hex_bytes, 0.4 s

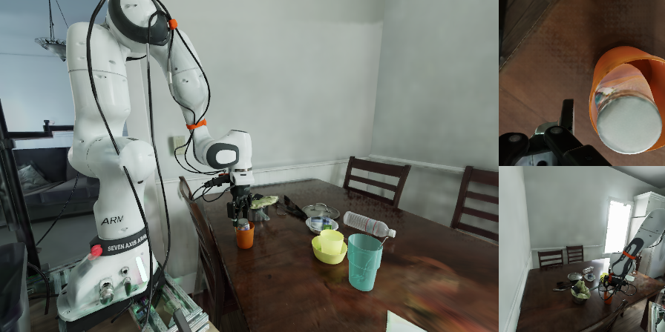R -44 375 716, -3 100 -1, 49 2 87, 67. Camera 485, -1 21 98, 100 3 0

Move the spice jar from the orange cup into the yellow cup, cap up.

8058027FA7E87FD806B4A
